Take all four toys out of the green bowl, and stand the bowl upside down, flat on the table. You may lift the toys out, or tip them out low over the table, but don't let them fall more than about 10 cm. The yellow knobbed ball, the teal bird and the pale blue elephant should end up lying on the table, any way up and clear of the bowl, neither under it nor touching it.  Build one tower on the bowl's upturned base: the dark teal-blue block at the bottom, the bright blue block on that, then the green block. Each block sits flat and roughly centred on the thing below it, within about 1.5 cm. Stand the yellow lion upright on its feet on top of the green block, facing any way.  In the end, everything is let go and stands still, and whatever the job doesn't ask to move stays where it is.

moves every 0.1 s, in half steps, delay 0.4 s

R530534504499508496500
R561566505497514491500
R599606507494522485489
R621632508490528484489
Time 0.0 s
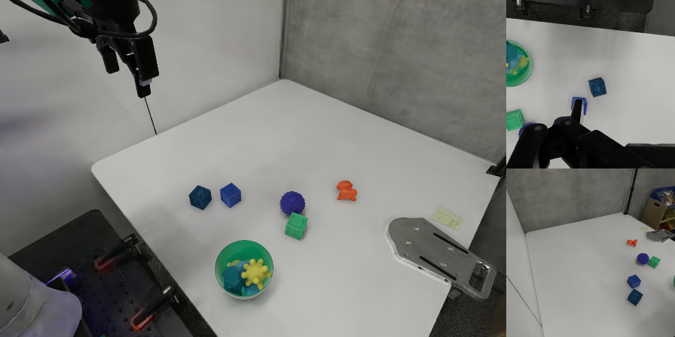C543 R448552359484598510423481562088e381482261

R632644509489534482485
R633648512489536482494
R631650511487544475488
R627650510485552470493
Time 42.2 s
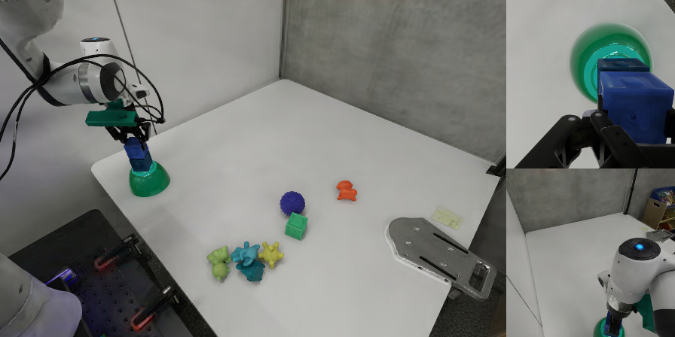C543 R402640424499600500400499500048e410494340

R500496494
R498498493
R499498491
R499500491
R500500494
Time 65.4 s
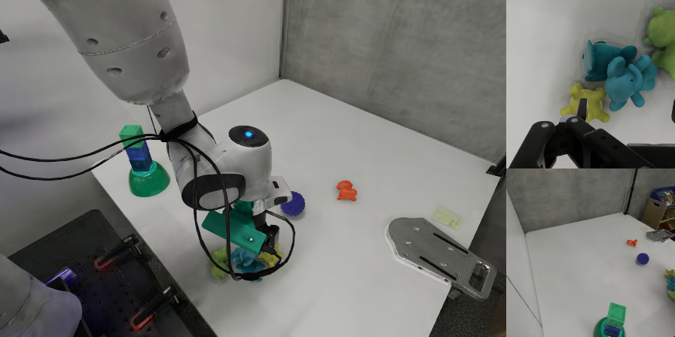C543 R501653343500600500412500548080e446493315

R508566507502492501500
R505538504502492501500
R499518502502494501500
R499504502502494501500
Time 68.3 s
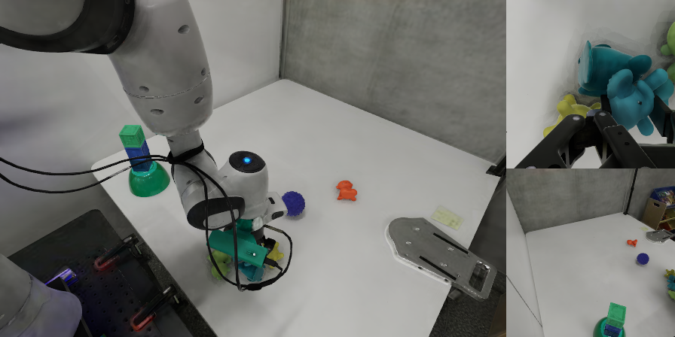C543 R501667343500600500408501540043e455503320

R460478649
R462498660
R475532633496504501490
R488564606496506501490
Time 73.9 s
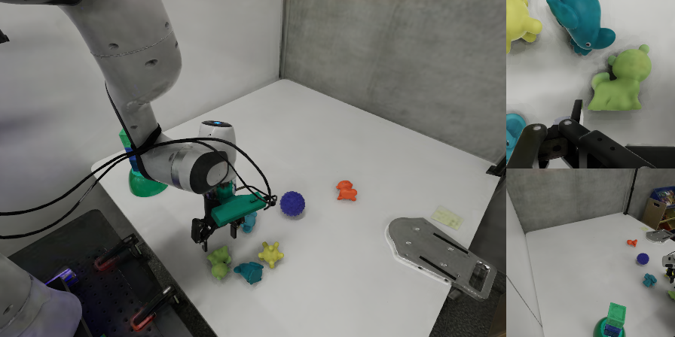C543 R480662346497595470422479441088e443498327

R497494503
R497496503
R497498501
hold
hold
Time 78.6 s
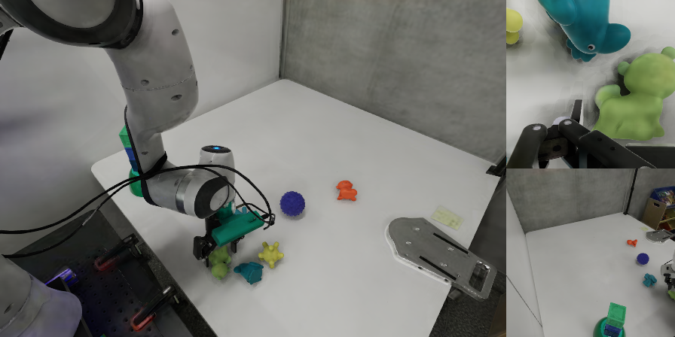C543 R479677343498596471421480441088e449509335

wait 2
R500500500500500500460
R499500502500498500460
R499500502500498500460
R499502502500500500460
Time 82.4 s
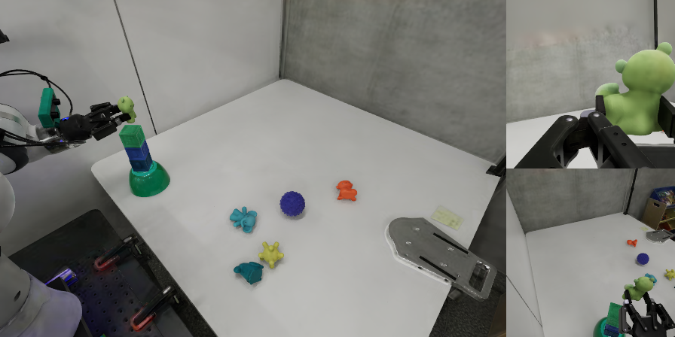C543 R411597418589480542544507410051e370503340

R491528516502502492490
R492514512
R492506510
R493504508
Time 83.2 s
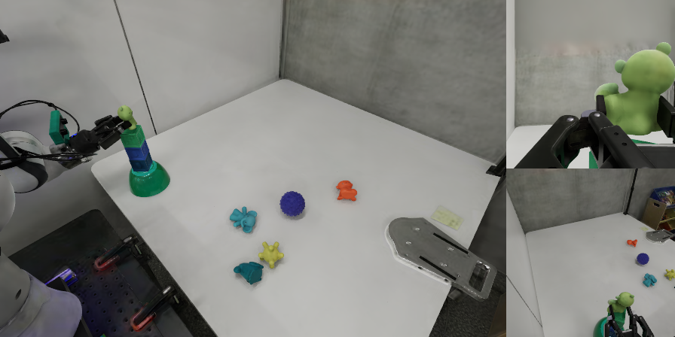C543 R406608425583469547549499413050e362520349

R496504499
hold
hold
hold
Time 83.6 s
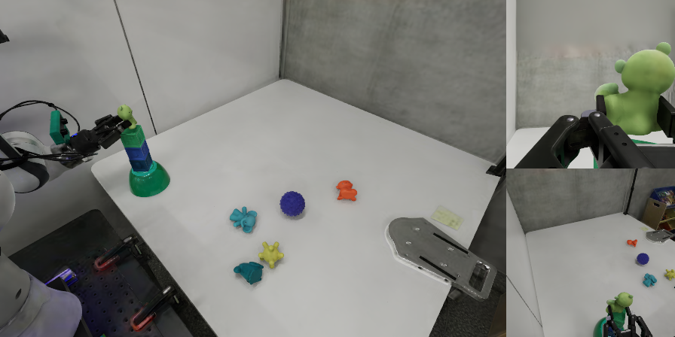C543 R405609426582467547550499413050e362521349

R503498499
hold
hold
hold
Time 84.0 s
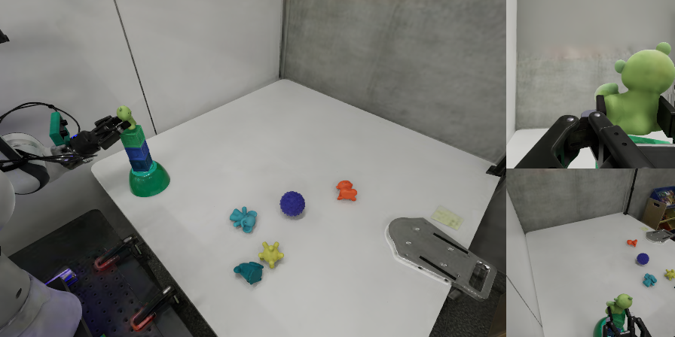C543 R404609426582467547549499413050e361523349

R499502497504500508490
R497506495506500515490
R496512494509498518490
R496518494510498520490
R497518497507498517490
R501518498506498515490
R502516501503498511490
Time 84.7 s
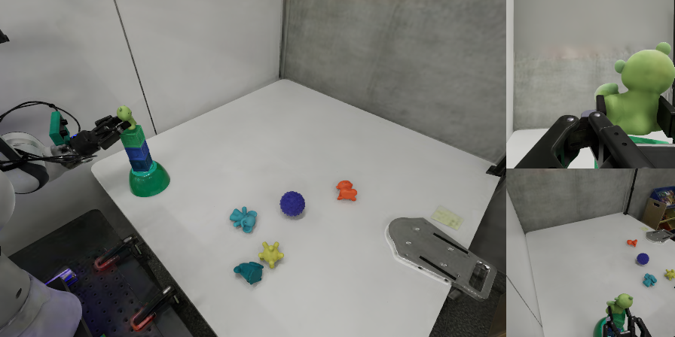C543 R405609426583467546548500412050e361523349

R503514499503498509490
R503512499503498509538
R503512499503498509538
R503512499501498509538
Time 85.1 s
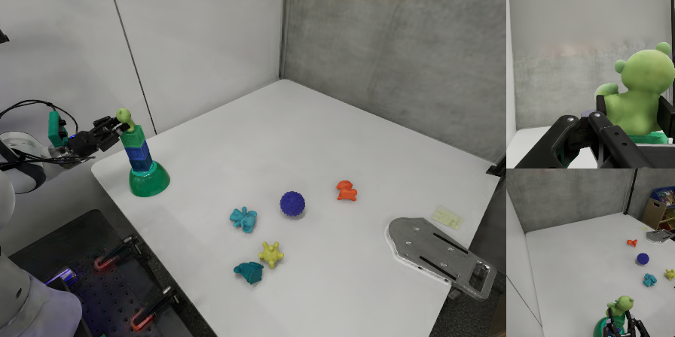C543 R404610425584469545548504413050e360523349

R503512499501498509530
R505510497502500507521
R506506496501500504511
R508504494
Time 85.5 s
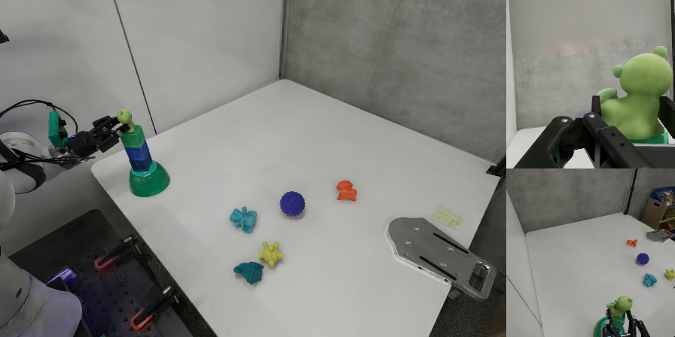C543 R404611425584470545549505413063e361523349

R506502496
R491498489
R475498481
R457496471
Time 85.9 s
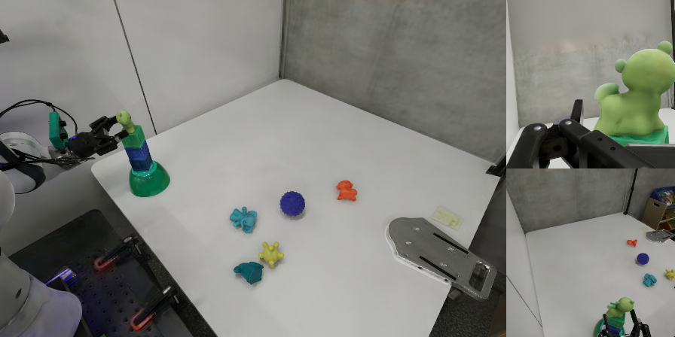C543 R404612425585471545549507413088e361523349

R444492467
R429484460
R419478457
R411472452
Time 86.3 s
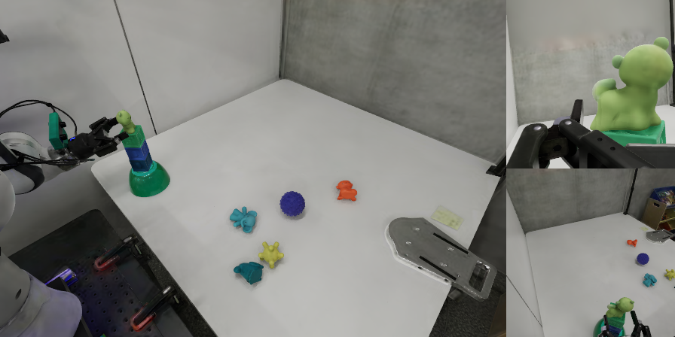C543 R403613424585473545548508413088e361523349

R407466450502500494500
R419466459502500494500
R433466467500500494500
R459472482498502493500
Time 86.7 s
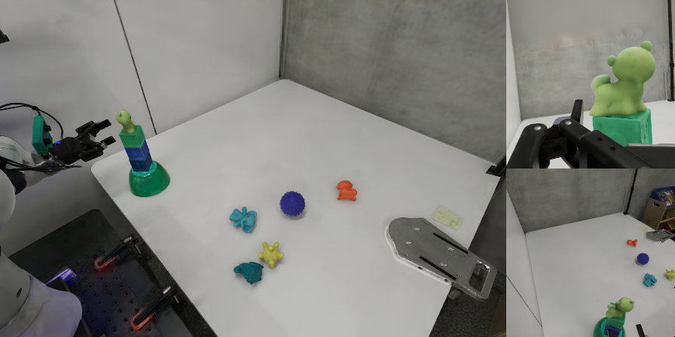C543 R394614419586475545548508413088e358522347

R480478491499502491500
R492482498499502491500
R496486499499502491500
R496486499499502491500
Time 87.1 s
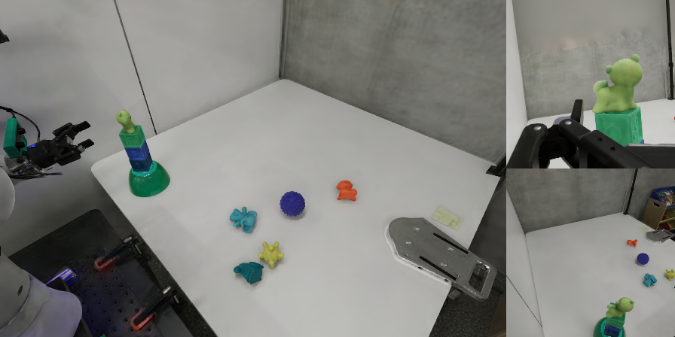C543 R382611412585475546549510414088e354521343

R496486499499502491500
R496488499498502493500
R496494501
R496496501
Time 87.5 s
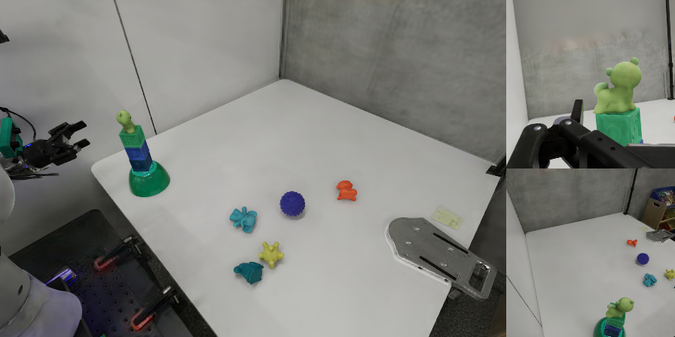C543 R381611412585475546549510414088e353521342

hold
hold
hold
hold
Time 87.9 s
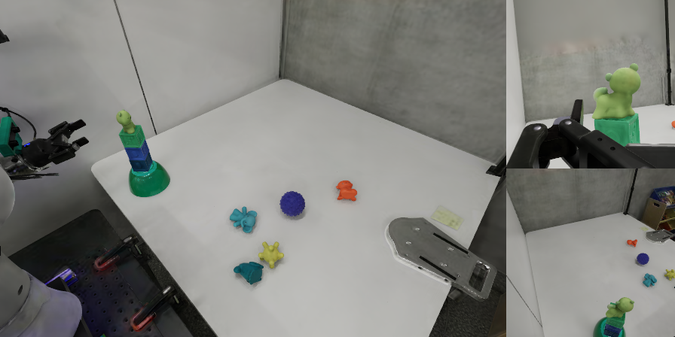C543 R381609412585473545549507413088e353521342

hold
hold
hold
R500504500
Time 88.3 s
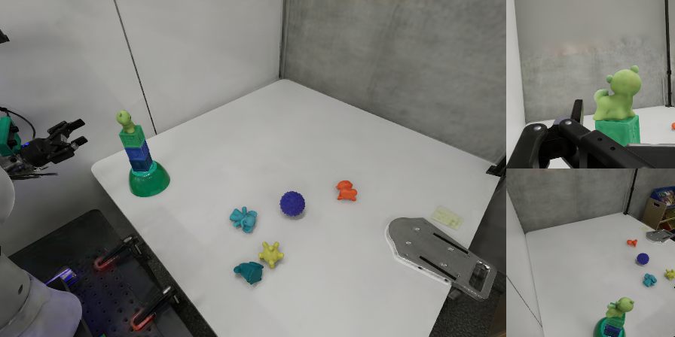C543 R380608412585472545549507413088e353521342

hold
hold
hold
hold
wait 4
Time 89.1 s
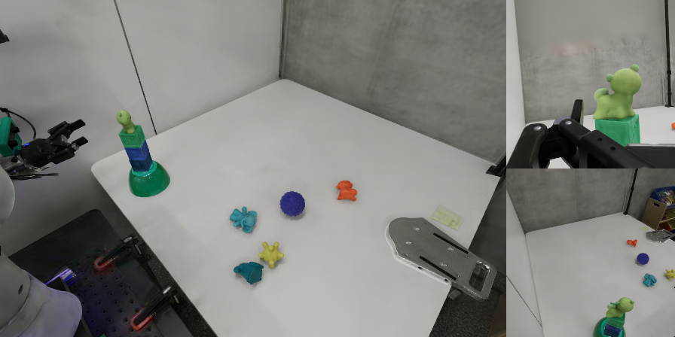C543 R380609412585472545549507413088e353521342

done
